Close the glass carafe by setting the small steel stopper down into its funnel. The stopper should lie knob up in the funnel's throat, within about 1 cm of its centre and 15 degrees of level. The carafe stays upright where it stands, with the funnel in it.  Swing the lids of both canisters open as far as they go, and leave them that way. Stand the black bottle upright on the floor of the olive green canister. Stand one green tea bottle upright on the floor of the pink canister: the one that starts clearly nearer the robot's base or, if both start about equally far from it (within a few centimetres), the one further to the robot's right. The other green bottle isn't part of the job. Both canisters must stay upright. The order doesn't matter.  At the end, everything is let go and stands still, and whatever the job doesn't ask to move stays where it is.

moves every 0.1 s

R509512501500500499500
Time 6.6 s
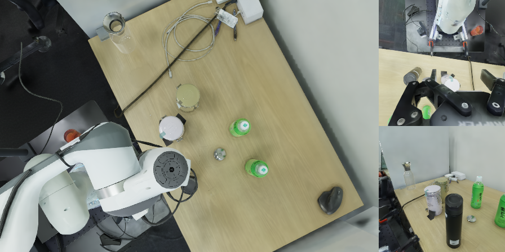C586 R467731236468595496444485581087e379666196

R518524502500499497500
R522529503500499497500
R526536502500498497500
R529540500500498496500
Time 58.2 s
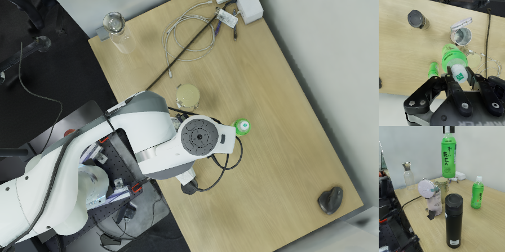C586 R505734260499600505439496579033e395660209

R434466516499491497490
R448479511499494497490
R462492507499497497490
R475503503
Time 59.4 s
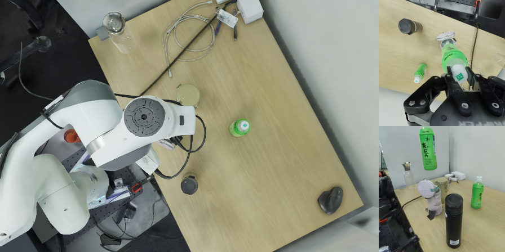C586 R485726266501600503429498571033e381664202

R496504500501504499490
R496504500501504499490
R497504500501504499490
R498504500501503499490
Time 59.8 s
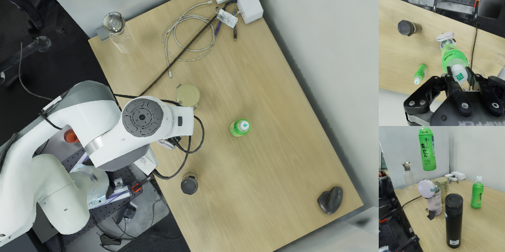C586 R484727266501600503431498572033e381664201

R499502501
R502501501
R503501500
R503500500
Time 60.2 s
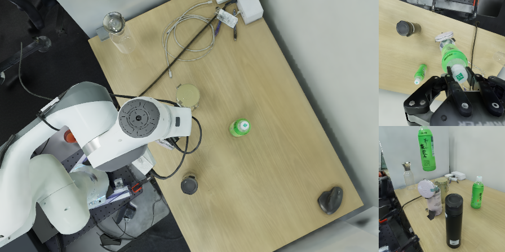C586 R484727266502600504432498573033e380665200

R503500499
R502500499
hold
hold
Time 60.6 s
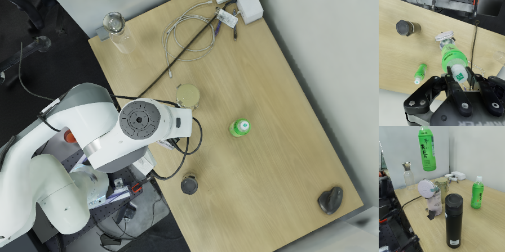C586 R484727266502600505432498573033e380665200

hold
R497502503498499499490
R494504507497500498490
R494505506497500498490
R495506504497500498490
R498513501
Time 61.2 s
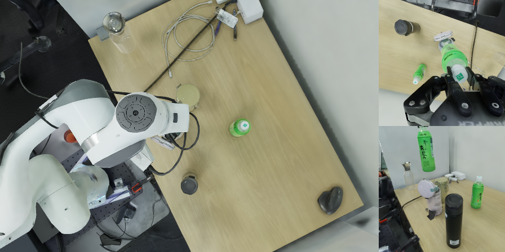C586 R482729268503600503431499573033e380665200

R500520500
R501533499
R501542499
R500537499
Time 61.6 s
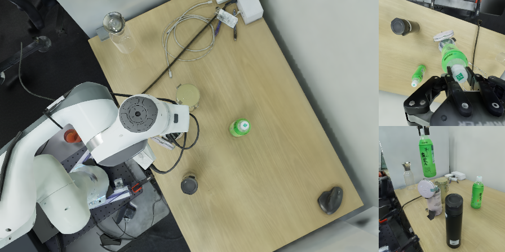C586 R483736269503600504431500573033e380665200

R500540499
R501541500
R502546500
R502549500
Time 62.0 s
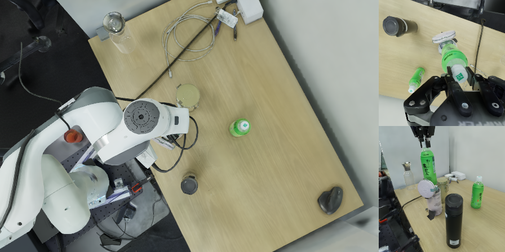C586 R483749269504600504431500573033e381664200

R503551500
R503551500
R503551501
R503550501
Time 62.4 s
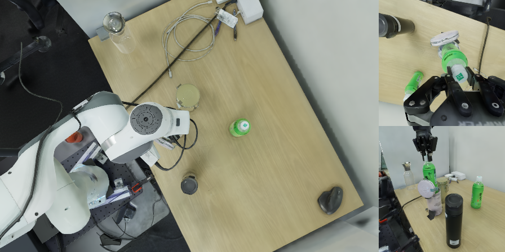C586 R483763269504600504431500573033e384663203

R503549501
R504550500
R504548500
R503542500
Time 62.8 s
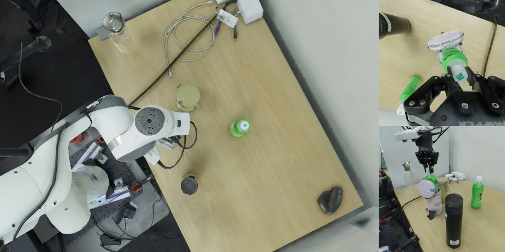C586 R484777269504600503431500573033e390661207

R503536500
R503530500
R503525500
R503520500
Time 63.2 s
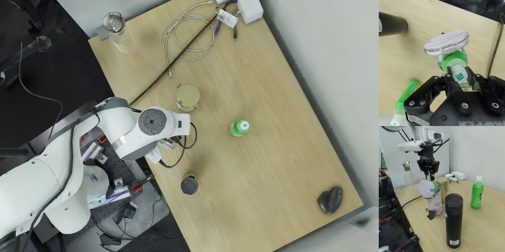C586 R484788269504600503431501573033e397660211

R503514500
R503512500
R503511500
R502511500
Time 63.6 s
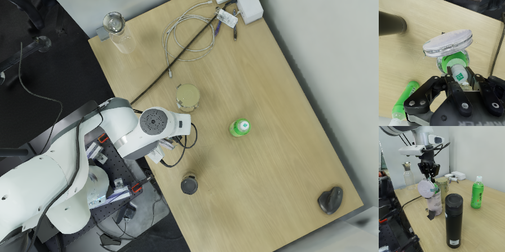C586 R484791270504600503432501573033e400660213

R502512500
R501512500
R501510499
R501507499
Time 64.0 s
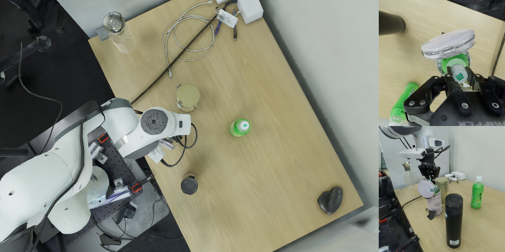C586 R484794270504600503431501573033e402660215

R501504499
R502502499
R502501499
R502501499
R502501499
R502500500
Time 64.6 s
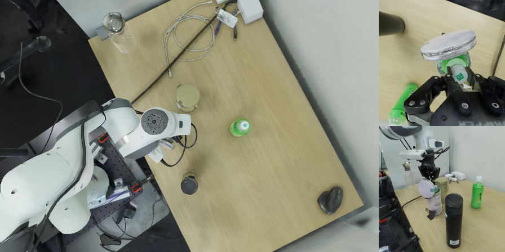C586 R484795270504600502431501573033e403659215

R502500500
R502499500
R502499500
R502499500
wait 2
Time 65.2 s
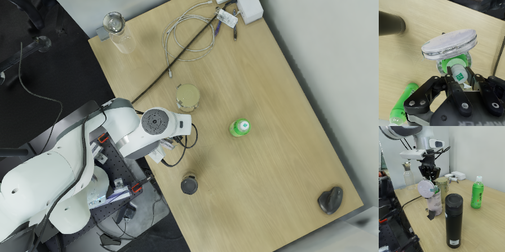C586 R485795270504600502432501573033e403659216

hold
hold
hold
hold
R500500500500500500516
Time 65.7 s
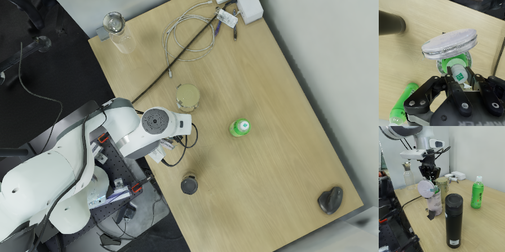C586 R485795270504600502431501573033e403659216

R500500500500500500516
R500500500500500500516
R500500500500500500509
hold
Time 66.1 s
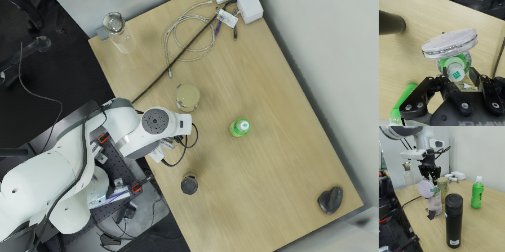C586 R485795270504600502431501573049e403659216

hold
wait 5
R498493497500493501500
R496486494499485502500
R493483489498478503500
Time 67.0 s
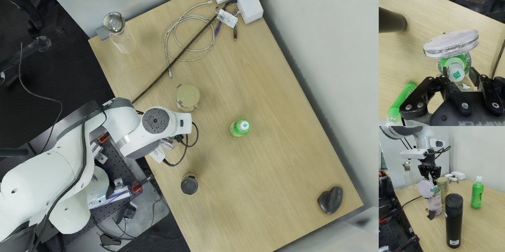C586 R485794269503600501427502568048e403660215

R491480484498474504500
R489483481499478503500
R487488482501484502500
R486492484501488502500
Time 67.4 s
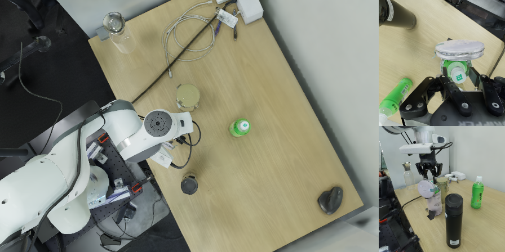C586 R484790264501600499416501554048e399660212

R485495486501491501500
R486497490501493501500
R486497491502495501500
R486498490502496501500
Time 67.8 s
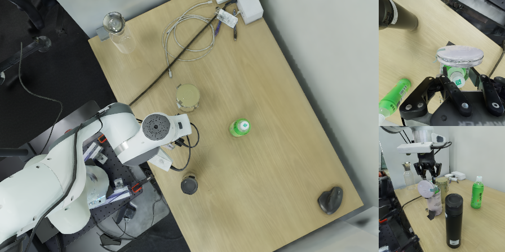C586 R482790262500600498414501550048e397660210

R487498489502496501500
R487498488502496501500
R488497491502497501500
R490497493502497500500
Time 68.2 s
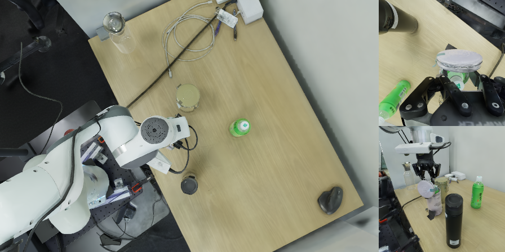C586 R481790260500600498413501550048e395660209

R491497495502497500500
R492497495502497500500
R492498496502497501500
R493498496502497501500
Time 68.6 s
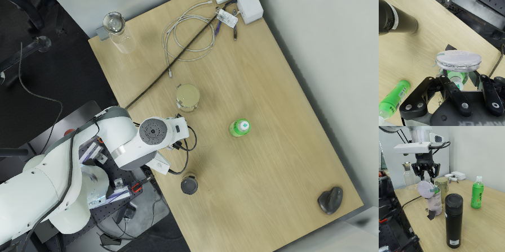C586 R480790259500600498413501549048e394661208

R494498497
R495498499
R495499500
R496500501
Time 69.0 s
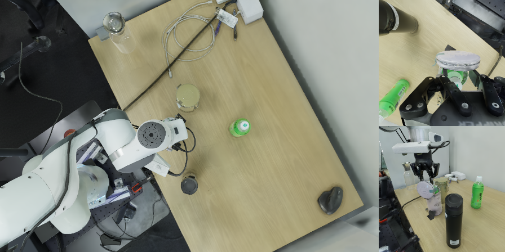C586 R480789259500600500412500547048e393661206

R497501501
R498501501
hold
hold
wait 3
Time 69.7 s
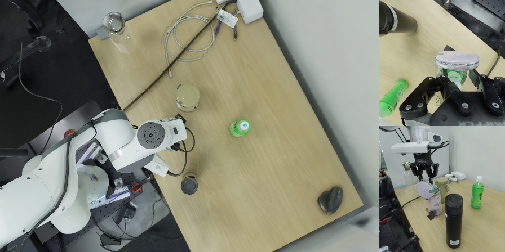C586 R479789259500600500412500547048e392661206

hold
hold
hold
R506489509499502500500
R510477517499504500500
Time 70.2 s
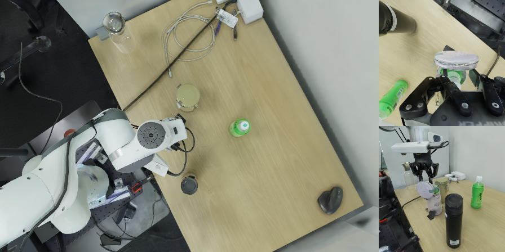C586 R479788259499600500412499547048e392661206

R515474520497511501500
R518476521494519502500
R521484519493525503500
R523493518492528504500
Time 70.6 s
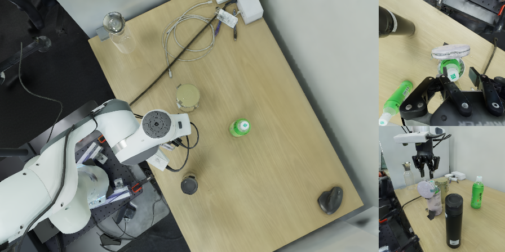C586 R480782263497600498418498557048e393661207

R526499516492529505500
R528502515492529506500
R529503515492529506500
R530504516493530507500
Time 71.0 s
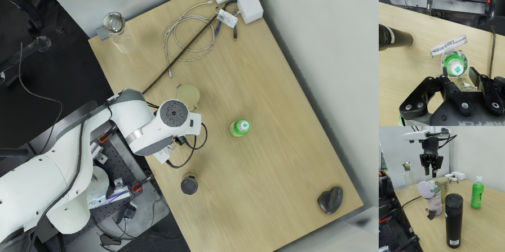C586 R485782266488599493438498578048e403660215

R530504516493530507500
R529504517493530507500
R529505516494530507500
R529505517494530508500
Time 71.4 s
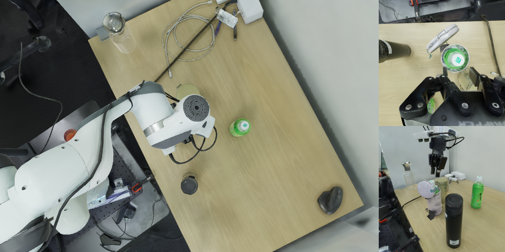C586 R491782269478597493461498592048e413660221

R529506516495529508500
R529506516495529508500
R529507515496530508505
R529507514496530508505
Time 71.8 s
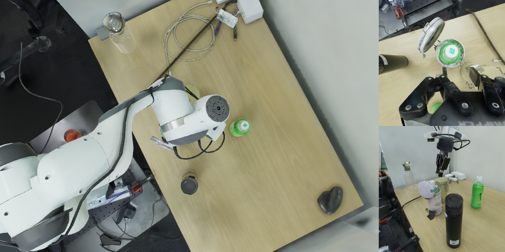C586 R496783273469595498487498599051e422662226

R529507513497530509500
R529507513497530509500
R529507513498530509500
R529508513498530509500
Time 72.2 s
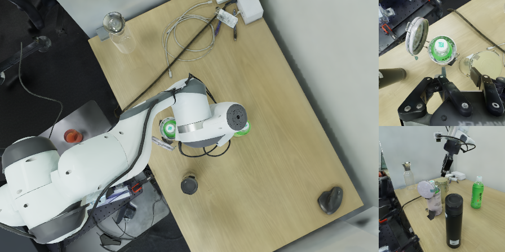C586 R502784276461592508514497599053e430665229

R528508513499529509500
R528508513499529509500
R527508512500529509500
R527509512500530509500
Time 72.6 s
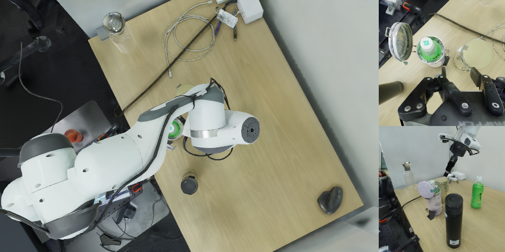C586 R507785279458588522539496592053e436667230

R526509511500529509500
R525509510500527509500
R521508508500522507500
R519507507499518506500
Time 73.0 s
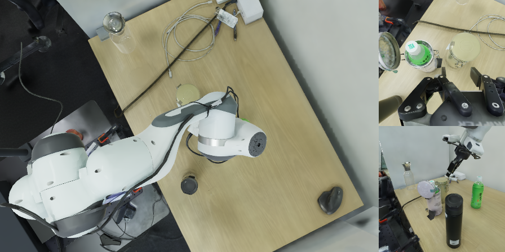C586 R512786281458584534559497581053e440669231

R517507507499514505500
R517507507498513504500
R517507506498512504500
R517508505498512503500
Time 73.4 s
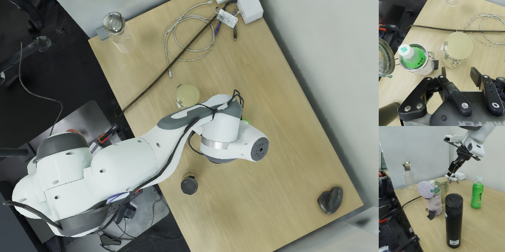C586 R515786283459582539566497575053e442670231

R516508504498511503500
R514508503498509502500
R512508502497507502500
R511508501497506501500
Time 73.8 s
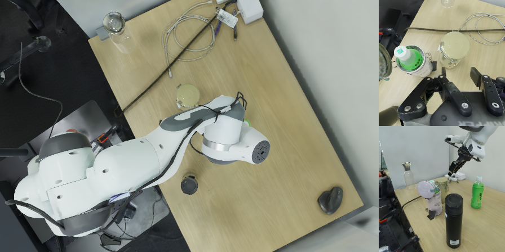C586 R516787284459581542569497572053e443671231

R510507501497505501500
R510507501497505501500
R510507501497505501500
R509507501497504501500
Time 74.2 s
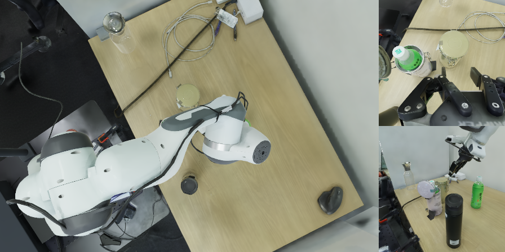C586 R517787284460581542571499570053e443671231

R506506501498503500500
R503504501
hold
hold
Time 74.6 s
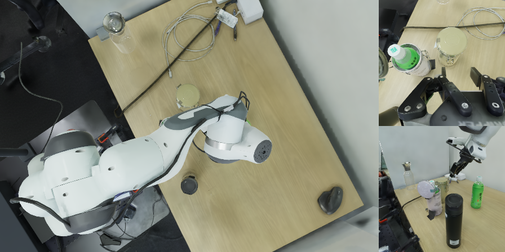C586 R519789284460582542573500569053e445672232

R499498500
R499498499
R499498499
R498499499
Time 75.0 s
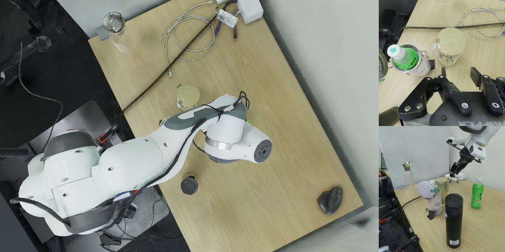C586 R519789284461582542573500569053e445672232

R498499499
R498499499
R498499499
R498499499
R492511504
R487520508
R485523509
R484526511
R487525511
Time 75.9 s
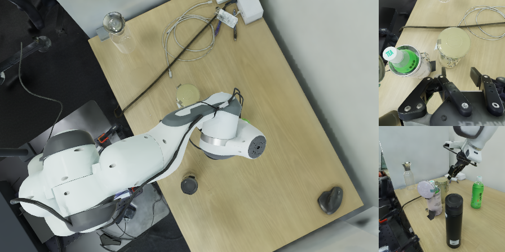C586 R516794286461582541572501569053e445672233

R489524511
R491521510
R494516508
R495514507
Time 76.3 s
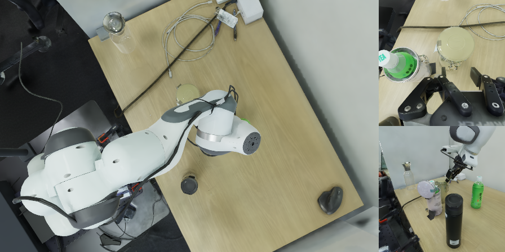C586 R513798289460582541573501568053e445673234

R496513506
R495513507
R495514507
R494515507
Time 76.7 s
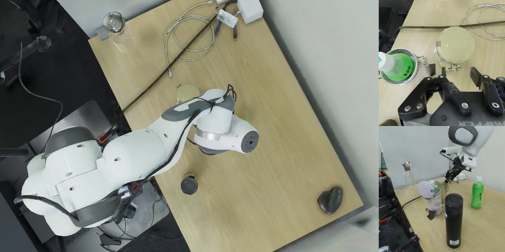C586 R512800290461582541573501568053e446673235

R495513506
R496511505
R498508503
R499507503
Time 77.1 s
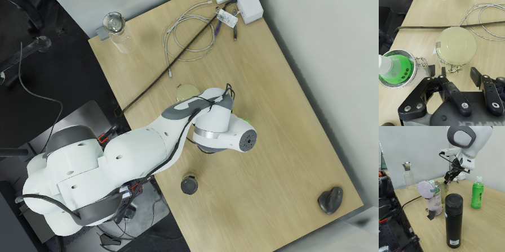C586 R511802291461582541573501568053e446674235

R499506501
R499504500
R500502499
hold
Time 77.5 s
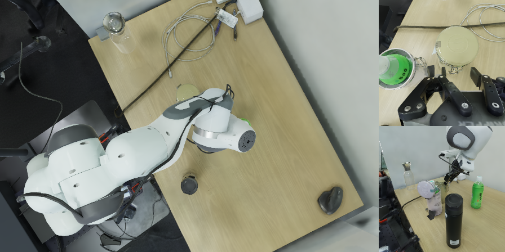C586 R511803291460582542573500569053e447674236

hold
hold
hold
hold
hold
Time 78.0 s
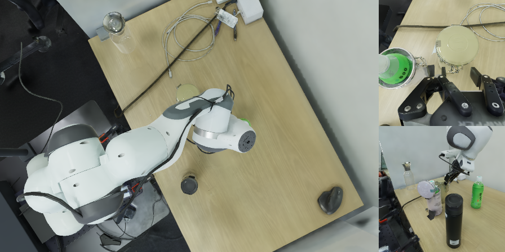C586 R511804291461582542573500569053e447674236

R500499500500501500460
R500499500500501500460
R500499500500500500460
R500499500500500500460
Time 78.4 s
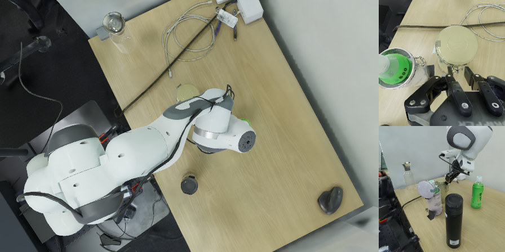C586 R511803291461582542573500569025e447674236

R500499500500500500469
R500499500500500500479
R500499500500500500481
R500499500500500500481
R500499500500500500481
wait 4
R499493501495500496490
